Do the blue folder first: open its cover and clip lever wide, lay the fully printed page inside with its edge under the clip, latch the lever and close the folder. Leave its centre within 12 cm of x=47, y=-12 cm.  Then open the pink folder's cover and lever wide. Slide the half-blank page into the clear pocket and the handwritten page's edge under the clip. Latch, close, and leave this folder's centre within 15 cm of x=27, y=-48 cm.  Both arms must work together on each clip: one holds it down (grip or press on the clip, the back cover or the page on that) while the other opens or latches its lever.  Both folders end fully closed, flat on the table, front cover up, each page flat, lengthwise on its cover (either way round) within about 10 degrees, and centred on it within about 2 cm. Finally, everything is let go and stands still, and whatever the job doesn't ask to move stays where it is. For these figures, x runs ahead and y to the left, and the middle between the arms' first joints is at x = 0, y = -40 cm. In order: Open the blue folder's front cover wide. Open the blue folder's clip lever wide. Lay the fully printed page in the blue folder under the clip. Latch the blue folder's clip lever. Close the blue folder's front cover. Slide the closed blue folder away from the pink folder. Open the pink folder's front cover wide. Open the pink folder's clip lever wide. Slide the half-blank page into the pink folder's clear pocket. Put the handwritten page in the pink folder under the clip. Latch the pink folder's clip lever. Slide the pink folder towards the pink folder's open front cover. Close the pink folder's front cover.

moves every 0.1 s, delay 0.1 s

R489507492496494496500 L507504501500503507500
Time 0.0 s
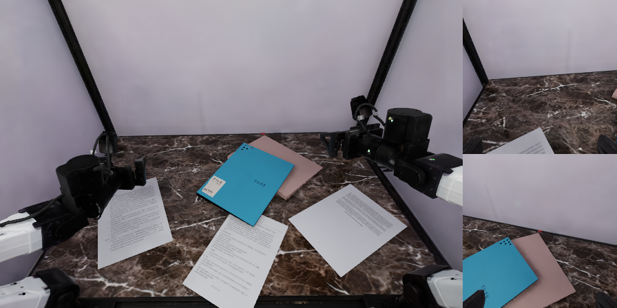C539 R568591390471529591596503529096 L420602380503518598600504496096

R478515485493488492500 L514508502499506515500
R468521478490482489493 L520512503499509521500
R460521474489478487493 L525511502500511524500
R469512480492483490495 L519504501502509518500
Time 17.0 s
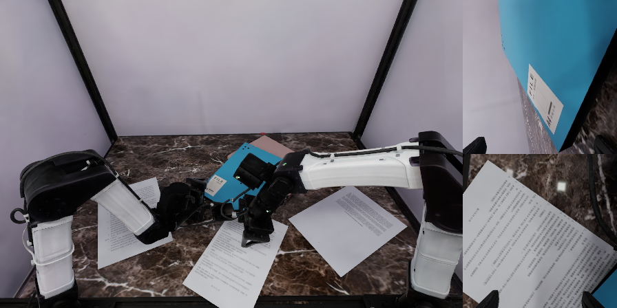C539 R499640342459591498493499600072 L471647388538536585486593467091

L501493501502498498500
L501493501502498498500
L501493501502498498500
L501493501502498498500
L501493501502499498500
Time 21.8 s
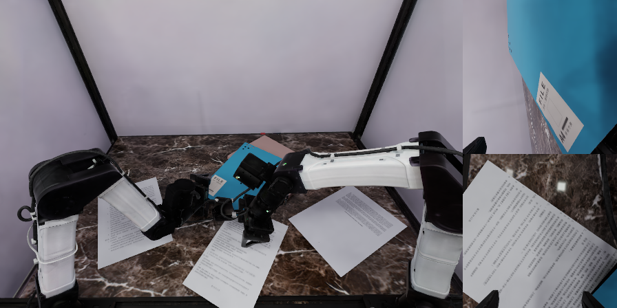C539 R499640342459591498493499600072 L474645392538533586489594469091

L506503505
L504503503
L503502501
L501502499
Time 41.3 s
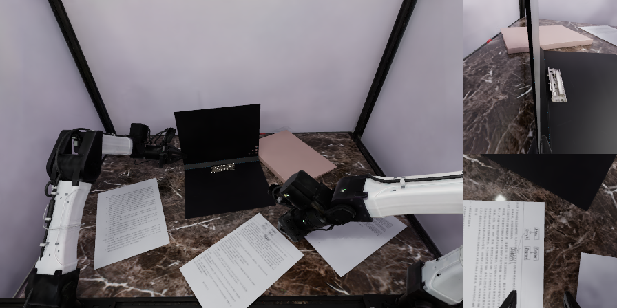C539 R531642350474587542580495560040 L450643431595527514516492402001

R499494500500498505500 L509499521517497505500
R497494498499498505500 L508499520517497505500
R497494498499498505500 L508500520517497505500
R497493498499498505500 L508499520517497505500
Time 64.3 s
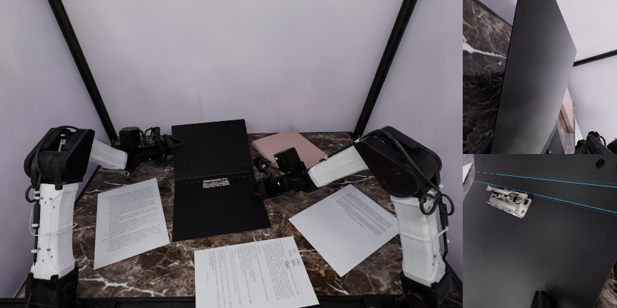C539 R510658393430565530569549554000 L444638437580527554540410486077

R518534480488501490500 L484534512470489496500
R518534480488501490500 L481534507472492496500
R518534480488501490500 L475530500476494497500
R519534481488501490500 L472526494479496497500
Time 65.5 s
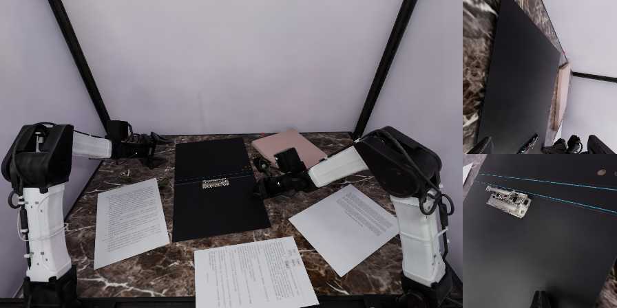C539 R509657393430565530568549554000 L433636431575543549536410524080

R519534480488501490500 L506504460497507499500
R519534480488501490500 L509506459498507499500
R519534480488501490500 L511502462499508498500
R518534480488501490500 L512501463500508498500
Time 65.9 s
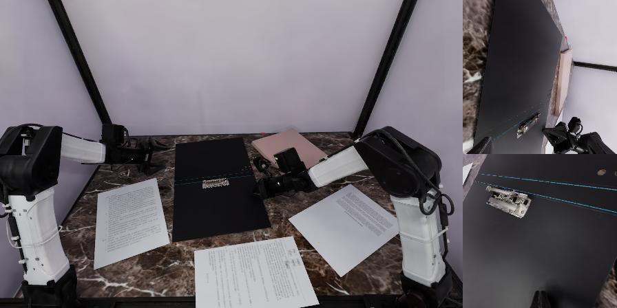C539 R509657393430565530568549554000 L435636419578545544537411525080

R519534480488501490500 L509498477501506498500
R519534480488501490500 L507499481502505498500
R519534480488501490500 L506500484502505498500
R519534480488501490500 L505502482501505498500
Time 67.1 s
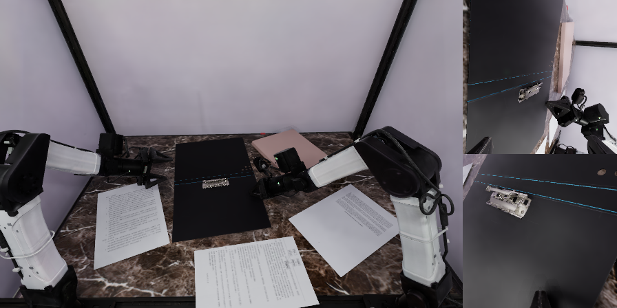C539 R509657393430565530568549554000 L439635403582544537539410520080

R519534480488501490500 L502501498
R519534480488501490500
R519534480488501490500
R518534480488501490500
R518534480488501490500
R518534480488501490500
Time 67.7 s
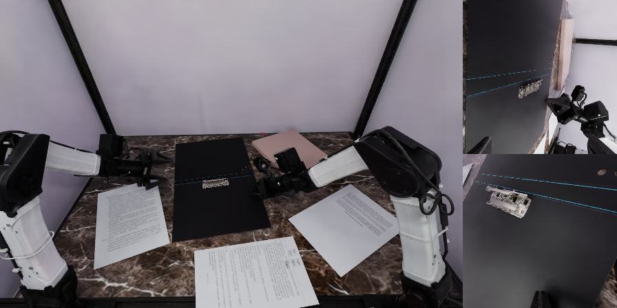C539 R509657393430565530568549554000 L440635402583543536538410520080

R519534480488501490500 L500502500
R519534480488501490500 L499503500
R519534480488501490500 L499504500
R519534480488501490500 L499504500
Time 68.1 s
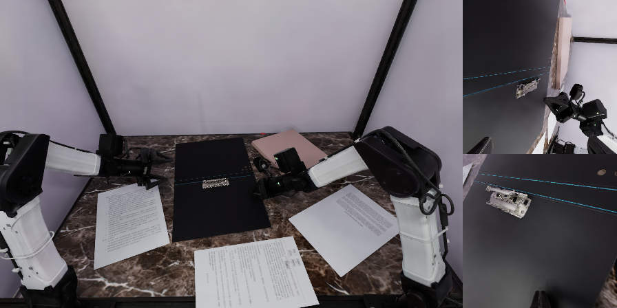C539 R509657393430565530568549554000 L440634402584542535537409519080

R519534480488501490500 L499504501
R519534480488501490500 L499504501
R519534480488501490500 L499504501
R518534480488501490500 L499504501
R518534480488501490500 L499503501
R519534480488501490500 L499502501
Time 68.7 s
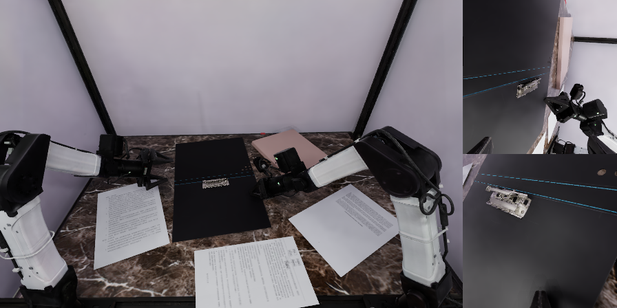C539 R509657393430565530568549554000 L440635402584542535537409519080

R519534480488501490500
R519534480488501490500
R518534480488501490500
R519534480488501490500 L513502504
R519534480488501490500 L528504507
R519534480488501490500 L529504507
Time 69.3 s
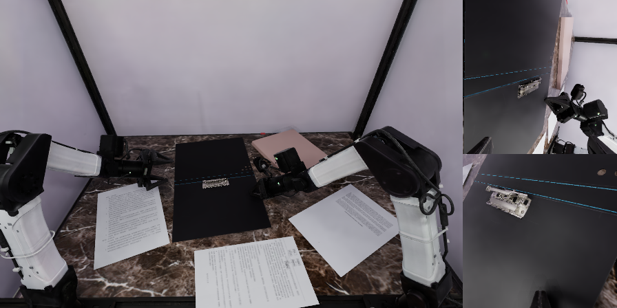C539 R509657393430565530568549554000 L441636402584542535537409520080

R518534480488501490500 L536503510
R518534480488501490500 L536500516503498501500
R519534480488501490500 L528497518504497501500
R519534480488501490500 L532497519504497501500
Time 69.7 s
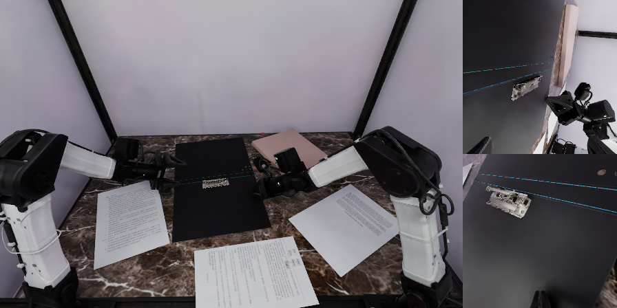C539 R509657393430565530568549554000 L452640401585543531538410521080

R519534480488501490500 L531495519504496501500
R519534480488501490500 L528494519504496501500
R519534480488501490500 L527496517504497500500
R519534480488501490500 L522497516503496500500
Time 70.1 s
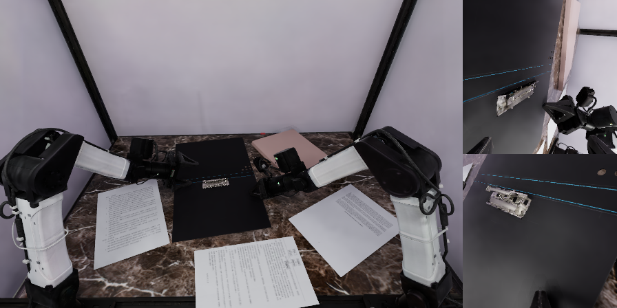C539 R509657393430565530568549554000 L461641403585544531539410521080

R518534480488501490500 L519498516503496500500
R518534480488501490500 L516496514504496500500
R519534480488501490500 L515495512504497500500
R519534480488501490500 L513494512504497500500
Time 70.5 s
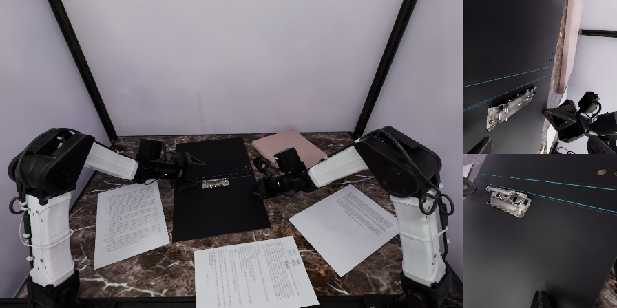C539 R509657393430565530568549554000 L466644405584544531539410522080

R519534480488501490500 L512494512504497500500
R518534480488501490500 L512495511504497500500
R519534480488501490500 L512496510504498500500
R519534480488501490500 L512495511504498500500
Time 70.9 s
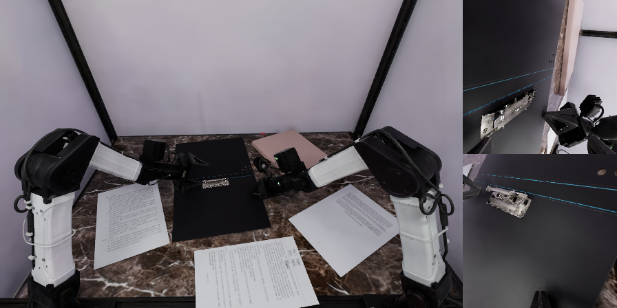C539 R509657393430565530568549554000 L469645405584544531539410522080

R519534480488501490500 L510494511504498500500
R518534480488501490500 L508492510504497500500
R518534480488501490500 L506490509504497500500
R519534480488501490500 L505490509504498500500
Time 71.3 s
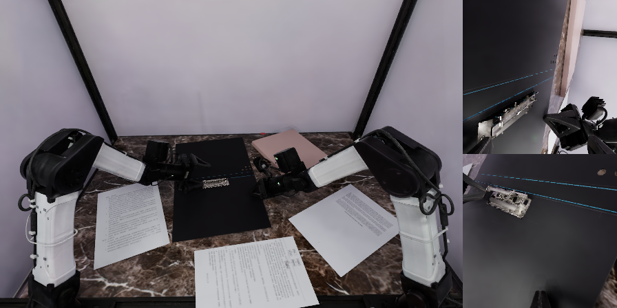C539 R509657393430565530568549554000 L470646406584544531539411522080

R519534480488501490500 L505490509505498500500
R519534480488501490500 L505490509505498500500
R519534480488501490500 L505490508505498500500
R519534480488501490500 L504490507504499499500
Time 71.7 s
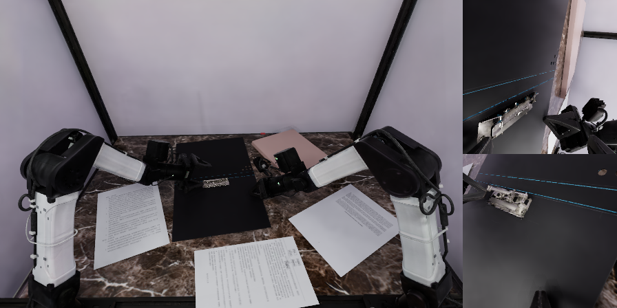C539 R510657393430565530568549554000 L471646406583545532539411522080

R519534480488501490500 L503492506504499499500
R518534479488501490500 L501493504503500499500
R518534479488501490500 L499498502
R519534479488501490500 L498503498
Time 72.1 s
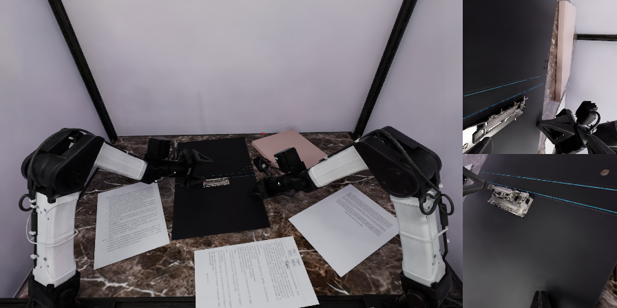C539 R510657393430565530568549554000 L472643409584542536538409518080

R519534480488501490500 L497505496
R519534480488501490500 L497505496
R519534480488501490500 L497505496
R519534480488501490500 L498505496
R519534480488501490500 L498505496
R519534480488501490500 L498505496
R519534480488501490500 L498504497
R519534480488501490500 L498504497
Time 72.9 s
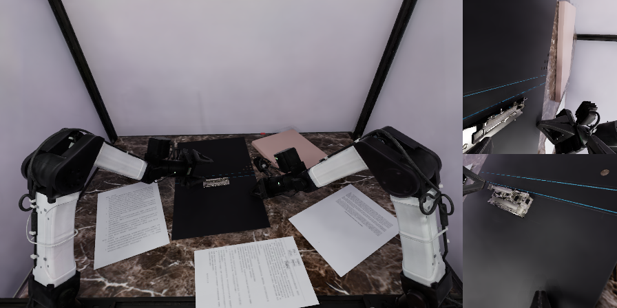C539 R510657393430565530568549554000 L472643409583542535538409518080

R519534479488501490500 L499503497
R519534479488501490500 L500502497
R519534479488501490500 L500501498
R519534480488501490500
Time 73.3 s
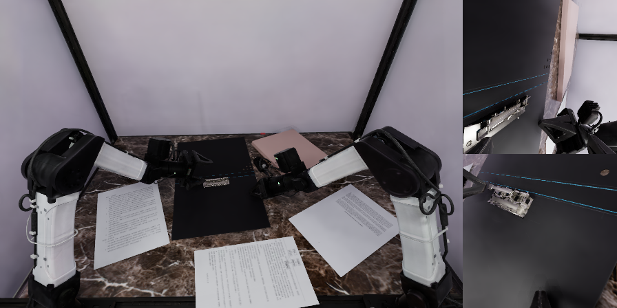C539 R510657393430564530568549554000 L472644408583543535539410519080

R519534480488501490500
R519534480488501490500
R519534480488501490500 L500503500
R519534479488501490500 L499507499
R518534479488501490500 L499511499
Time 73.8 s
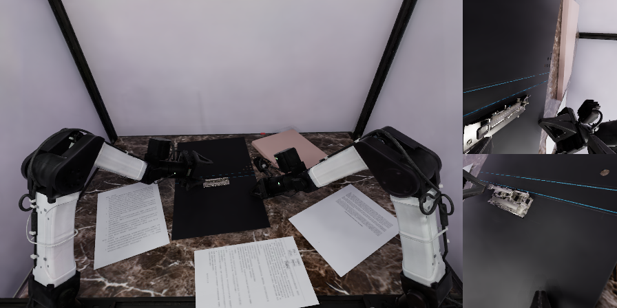C539 R510657393430564530568549554000 L472644408584543534539410520080

R519534479488501490500 L499513500
R519534480488501490500 L500513502
R519534480488501489500 L500512502
R519534480487501489500 L501508503
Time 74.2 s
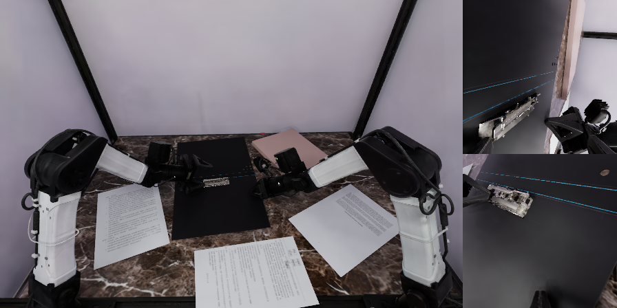C539 R510657393430564530568549554000 L472648407583544533539410521080

R519534480487501490500 L501507503
R519534480488501490500 L500509503
R519534480488501490500 L500511502
R518534479488501490500 L499511503
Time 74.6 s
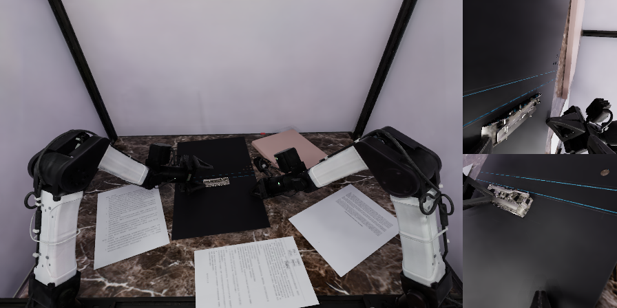C539 R510658393430564530568549554000 L472648406584543533538410519080

R519534480488501490500 L498511503
R519534479487501489500 L498511503
R519534480488501490500 L498511503500497502500
R519534480488501490500 L498511503500497502500
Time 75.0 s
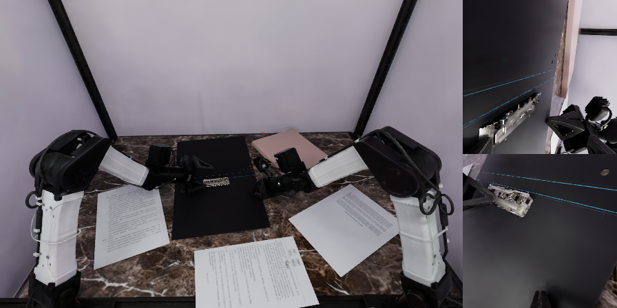C539 R510658393430564530568549554000 L472648406585541532537409518080

R519534480488501490500 L497511503499497502500
R519534480488501489500 L496511504499497502500
R519534479487501489500 L497510503498497502500
R519534480487501490500 L498510501498498502500
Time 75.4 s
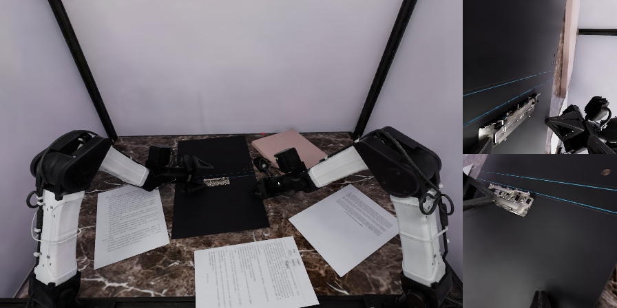C539 R510658393430564531568549554000 L473648407585540533537408516080

R519534480487501490500 L498510500497498502500
R519534479487501490500 L497510500497498502500
R518534479487501490500 L494498501497498502500
R518534479487501490500 L492487503497498502500
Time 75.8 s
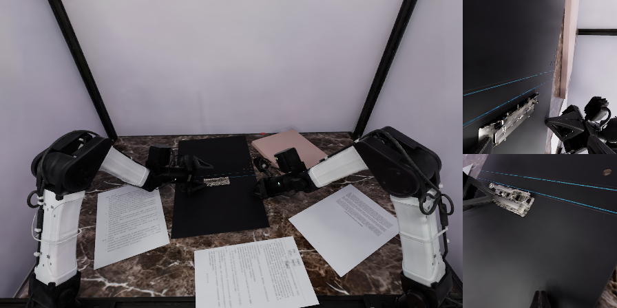C539 R510658393430564531569549554000 L473648407586540533536408516080

R519534479487501490500 L483477501497498502500
R519534479487501490500 L473467500497498502500
R519534479487501490500 L470451499498498502500
R519534479487501490500 L474435496
R518534479487501490500 L489443493502503499500
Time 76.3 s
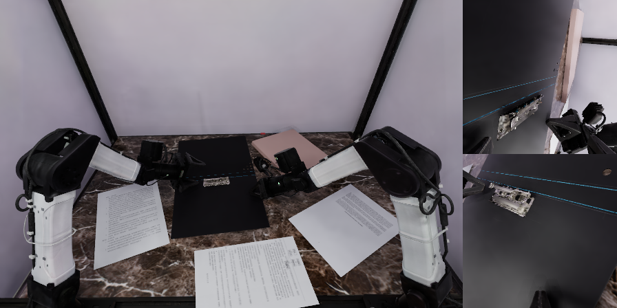C539 R510658393430564531568549554000 L464645409582545536539411522080

R518534479487501490500 L499457492502504498500
R518534479487501490500 L506472494502505498500
R519534479487501489500 L506479495501504498500
R519534479487501489500 L506477497503504497500
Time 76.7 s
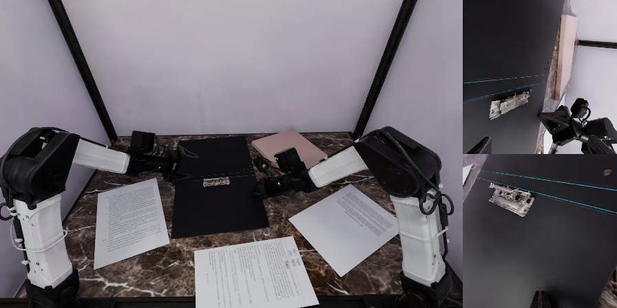C539 R510658393430564531568549554000 L460638408581546536540411523080

R519534479487501490500 L507475498504504496500
R519534479487501490500 L506474500505504497500
R519534480487501490500 L505476501505503497500
R519534479487501490500 L504483501504502498500
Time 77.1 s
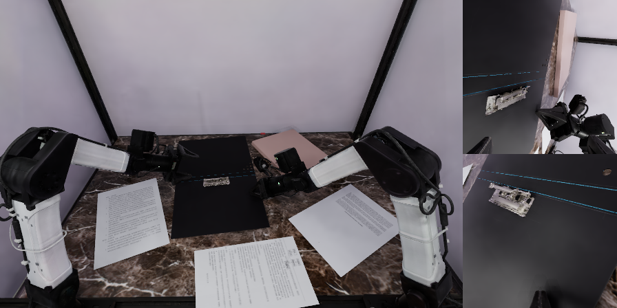C539 R510658393430564531568549554000 L461635407582545535539411522080

R519534479487501489500 L502493499
R518534479487501490500 L501503499
R519534479487501490500 L501505499
R519534480487501490500 L500505499
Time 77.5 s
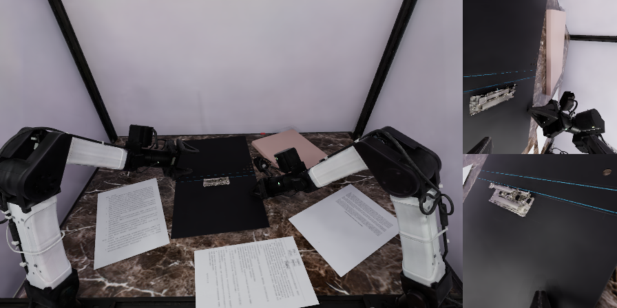C539 R510658393430564531568549554000 L462630407584542535538409518080

R519534479487501490500 L500505499
R518534479487501489500 L500505500
R518534479487501490500 L500505500
R519534479487501490500 L500505500
R519534480487501490500 L500505500
R519534479487501489500 L500505500
R519534479487501490500 L499505500
R518534479487501490500 L499504500
R519534479487501490500 L499505500
R519534479487501489500 L499504500
R519534479487501490500 L499504500
R519534479487501490500 L499504500
R519534479487501490500 L507513503
R519534479487501490500 L514519506499501500500
R519534479487501490500 L515519507
R519534479487501490500 L515515508500501500500
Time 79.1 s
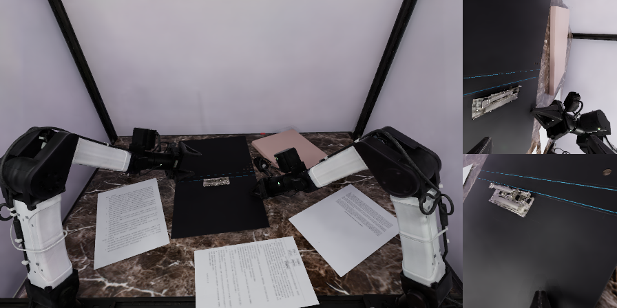C539 R510658393430564531568549554000 L464636407584543533539410519080

R518534479487501490500 L513504511
R518534479487501489500 L512497514504500498500
R518534479487501490500 L512495514504499498500
R519534479487501490500 L510494513503499498500
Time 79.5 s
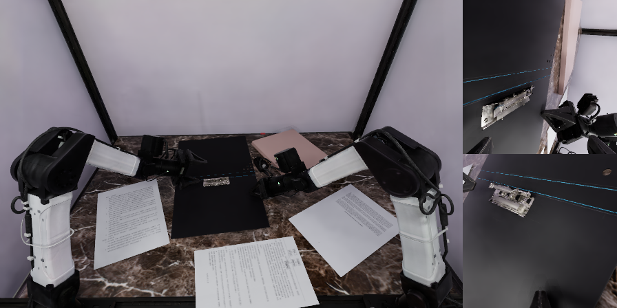C539 R510658393430564531568549554000 L468643407584545530540411520080

R519534479487501490500 L509494511503499498500
R519534479487501490500 L509493511503498498500
R519534479487501490500 L509494511502498499500
R519534479487501489500 L509495511502498499500
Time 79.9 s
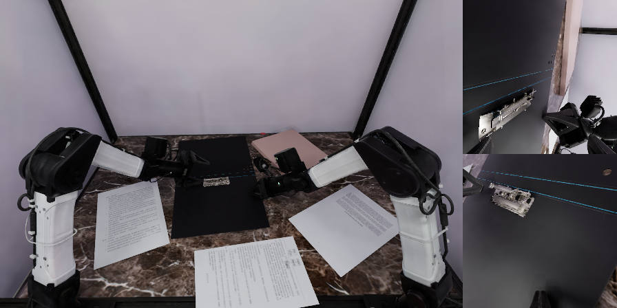C539 R510658393430564531568549554000 L470645408584544530540410519080

R519534479487501490500 L507493510
R519534479487501490500 L504491510502498498500
R519534480487501490500 L502490510502498498500
R519534479487501489500 L502489510502498498500
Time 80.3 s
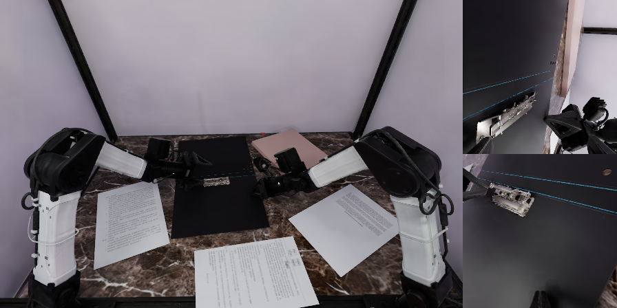C539 R510658393430564531568549554000 L471646408584545530540411519080

R518534479487501490500 L502489509502498498500
R518534479487501490500 L502489509502498498500
R519534479487501490500 L502489509503499499500
R519534479487501489500 L502489509503499499500
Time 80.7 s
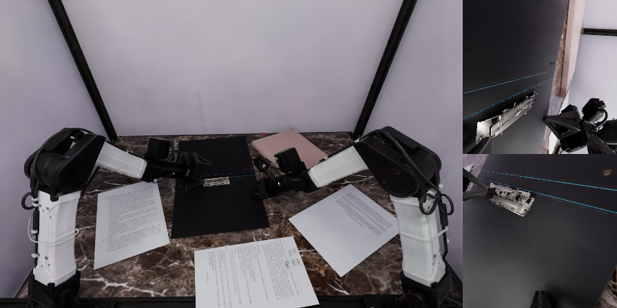C539 R510657394430564531568549554000 L471646408584544530540411520080

R519534479487501489500 L502491507503499499500
R519534479487501489500 L500497502
R519534479487501489500 L499504497
R519534479487501489500 L498506495
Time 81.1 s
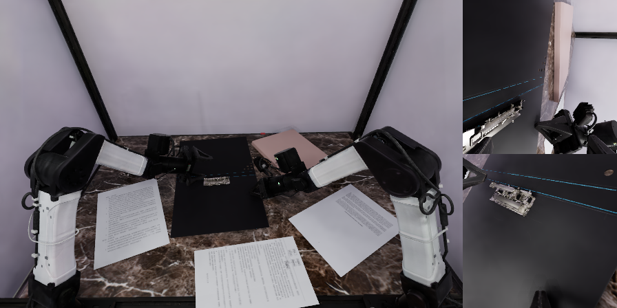C539 R510657394430564531569549554000 L472642412585541533538409516080

R519534479487501489500 L498506495
R519534479487501489500 L499506495
R519534479487501489500 L499506495
R519534479487501489500 L498506495
R519534479487501489500 L499505495
R519534479487501489500 L499503497
R519534479487501489500
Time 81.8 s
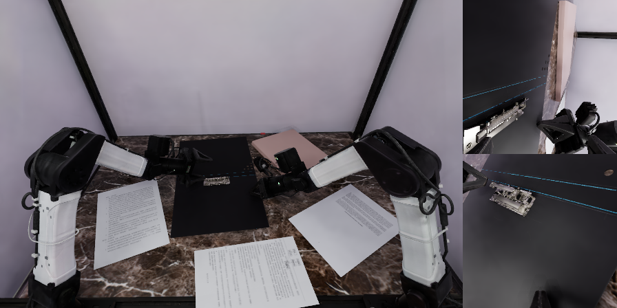C539 R510657394430564531569549554000 L472643411584542533539409518080

R519534479487501489500
R519534479487501489500
R519534479487501489500
R519534479487501489500
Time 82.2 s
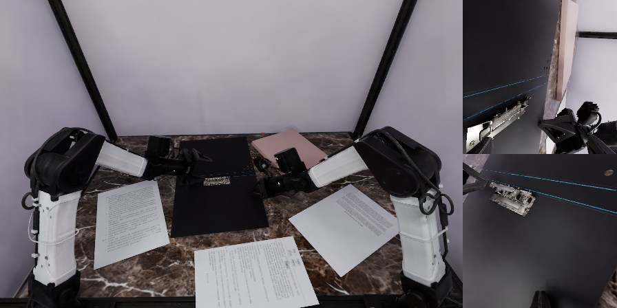C539 R510657394430564531569549554000 L472644410584543532539410519080

R519534479487501489500
R519534479487501489500
R519534479487501489500
R519534479487501489500 L501498501
R519534479487501489500 L502498502
R519534479487501489500 L502498504
R519534479487501489500 L503497505
R519534479487501489500 L503501505
R519534479487501489500 L503504505
R519534479487501489500 L503508505
R519534479487501489500 L503513504
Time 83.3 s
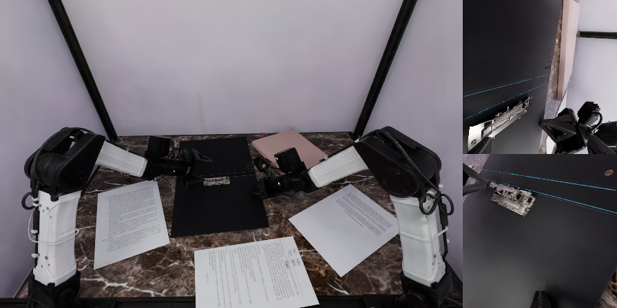C539 R510657394430564531569549554000 L472644410584544532539410519080

R519534479487501489500 L502515504
R519534479487501489500 L502514503
R519534479487501489500 L501517501
R519534479487501489500 L500519499
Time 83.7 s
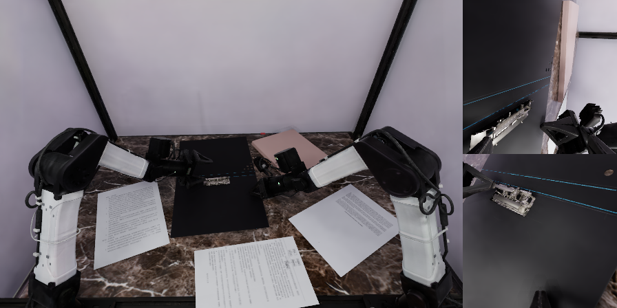C539 R510657394430564531569549554000 L472645411585542533538409517080

R519534479487501489500 L500522498
R519534479487501489500 L499525497
R519534479487501489500 L499525496497500501500
R519534479487501490500 L498524495496500502500
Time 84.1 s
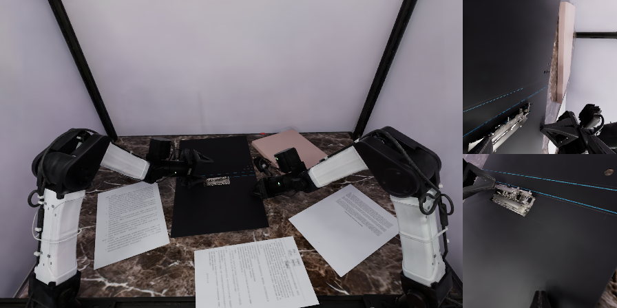C539 R510658394430564531569549554000 L472645412585540534537408514080

R519534479487501489500 L497525495495500502500
R519534479487501489500 L497525494495500503500
R519534479487501489500 L497525494495500503500
R519534479487501489500 L497525494494500503500
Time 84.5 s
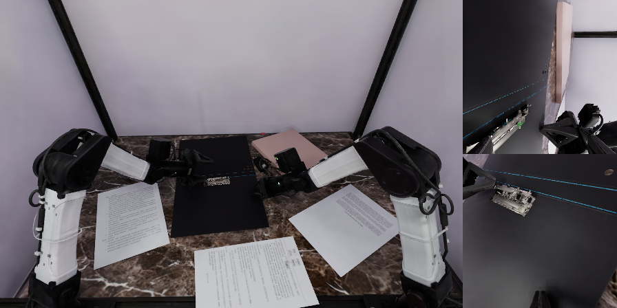C539 R510658394430564531569549554000 L473645412586539534536408513080

R519534479487501489500 L497525494494500503500
R519534479487501490500 L496524494494499504500
R519534479487501489500 L496524494493499504500
R519534479487501489500 L495524494493499504500
